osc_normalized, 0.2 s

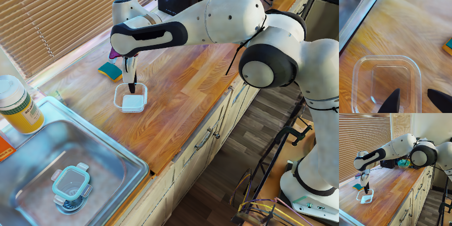R 706 -40 229, -11 20 -97, 44 -87 -23, 51. Camera 282 473 984, 26 -50 -82, -89 -46 0

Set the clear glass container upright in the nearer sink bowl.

[0.000, 0.001, 0.006, -0.005, 0.001, -0.002, 0.39]
